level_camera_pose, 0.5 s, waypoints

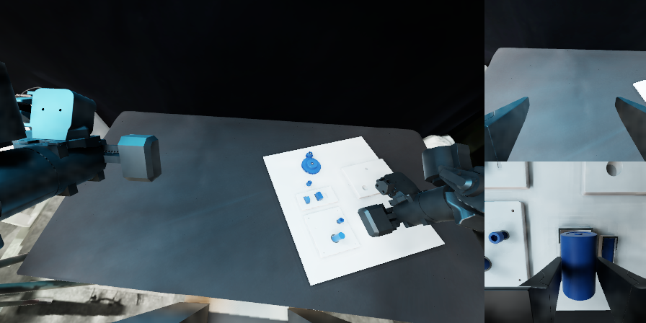R 355 482 139, -3 99 14, 97 0 23, 29. L -207 258 203, 6 64 77, 100 0 -7, 85. Camera 541, 0 84 55, 100 0 0
R589621285497599514597500523029 L448565301506564577600500493085

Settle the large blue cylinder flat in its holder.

R588622285496599516598500522023 L448565301505564577600500493086
